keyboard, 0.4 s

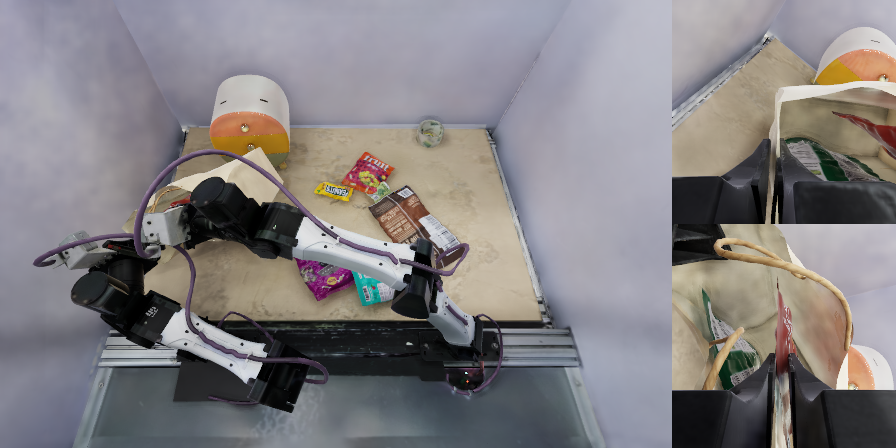R -293 544 327, -89 33 32, -2 -71 70, 9. L -426 620 308, -36 8 93, 79 -51 35, 4. Camera 857, 0 88 48, 100 0 0

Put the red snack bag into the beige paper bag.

R> w1 e1 z16 L> x4
